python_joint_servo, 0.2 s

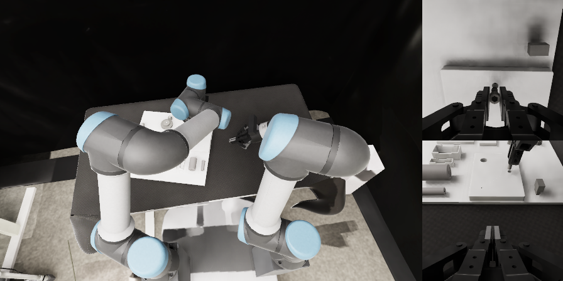R joints -203 -74 133 -136 -39 -107, 479 -103 70, 18 77 -62, 98 -22 0, 1. L joints -211 -63 97 -116 -90 -18, 563 68 65, -13 9 -99, -23 -97 -6, 12. Camera -118 43 1085, 51 -3 -86, -10 -99 -2
right.servo_j([-3.548, -1.300, 2.323, -2.372, -0.688, -1.865])
right.gripper.move(0.001)
left.servo_j([-3.685, -1.095, 1.701, -2.019, -1.562, -0.317])
left.gripper.move(0.012)

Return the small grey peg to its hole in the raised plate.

right.gripper.move(0.000)
left.servo_j([-3.685, -1.090, 1.706, -2.030, -1.563, -0.316])
left.gripper.move(0.000)
